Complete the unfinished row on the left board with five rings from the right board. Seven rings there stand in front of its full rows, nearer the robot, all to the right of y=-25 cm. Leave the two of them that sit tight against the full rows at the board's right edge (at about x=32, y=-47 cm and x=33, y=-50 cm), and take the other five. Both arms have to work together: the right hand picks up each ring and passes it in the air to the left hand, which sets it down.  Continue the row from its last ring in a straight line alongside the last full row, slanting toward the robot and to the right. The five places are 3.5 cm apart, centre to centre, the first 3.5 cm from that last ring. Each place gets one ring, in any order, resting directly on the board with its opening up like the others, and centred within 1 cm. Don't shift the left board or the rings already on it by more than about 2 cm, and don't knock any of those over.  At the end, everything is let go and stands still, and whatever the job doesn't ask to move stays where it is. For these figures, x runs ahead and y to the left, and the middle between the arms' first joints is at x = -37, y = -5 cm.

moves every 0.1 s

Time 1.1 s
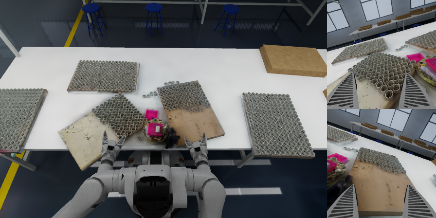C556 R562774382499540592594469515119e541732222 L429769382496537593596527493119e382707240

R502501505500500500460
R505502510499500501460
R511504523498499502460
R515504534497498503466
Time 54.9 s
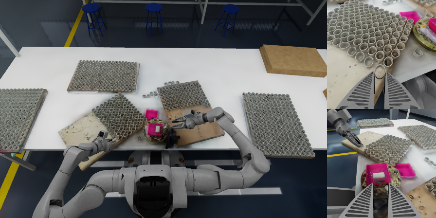C556 R524776403422562514518500598034e618729312 L420800383519581555595500468025e377723261

L497501503e496490502
R502499501 L497502499
L498502499
L498501499
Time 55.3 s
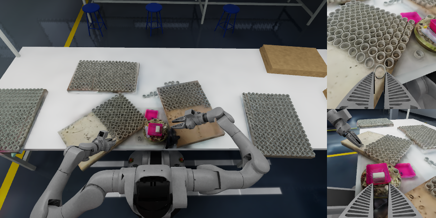C556 R524776404423562514519500598034e618729312 L420801383519581556595500468025e376721261

L498501499
hold
hold
hold
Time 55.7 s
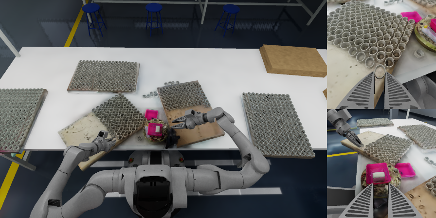C556 R524776404423562515519500598034e618730312 L420801383518581556595500468025e376721261

hold
L500504504
L501508508
L501508510e492487514
L500506511e491483515
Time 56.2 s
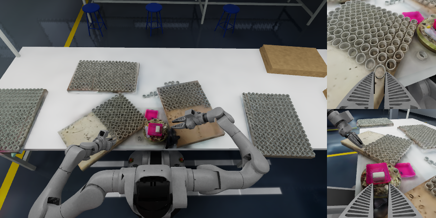C556 R525776404423562515519500598034e618730312 L420803386518581556595500469025e374720264

L502508504
L502507502
L502504502
L500502503e496491506
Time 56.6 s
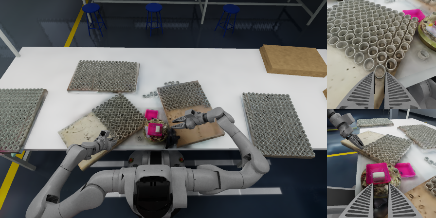C556 R525776404423562515519500598034e618730312 L420806387519581556595500469025e373717266

L500500502500500500514e497491505
L500501499499500500508
hold
hold
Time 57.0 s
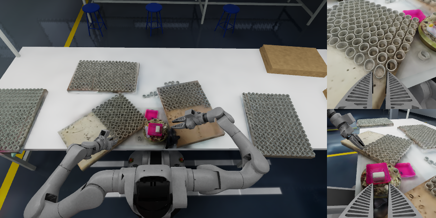C556 R525776404423562515519500598034e618730312 L420806387519581555595500469034e372715267

hold
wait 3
L500497498
L499494496
L498487490
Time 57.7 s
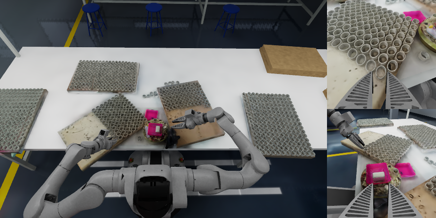C556 R525776404423562515519500598034e618730312 L419803387518581556595500469033e372714266

L498483485
L498482481e501484482
L498482480e501480481
L500486480
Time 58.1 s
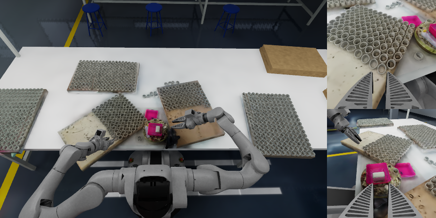C556 R525776404423562515519500598034e618730312 L417794382518581556595501469033e373710260

L500487482
L499491487
L500495491e499483493
L502498494e498483497
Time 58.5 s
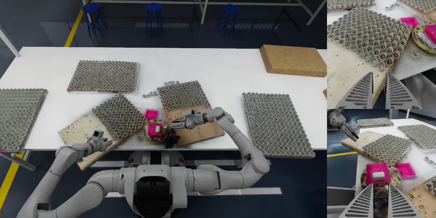C556 R525776404423562515519500598034e618730312 L416790378518581556595500469033e374706256

L504503495
L502502498
hold
hold
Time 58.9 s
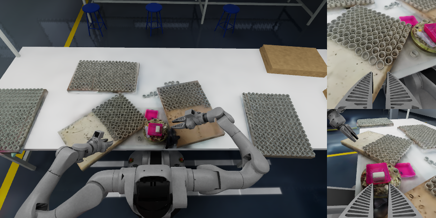C556 R525776404423562515519500598034e618730312 L417791377518581555595500469033e374705256

hold
hold
hold
hold
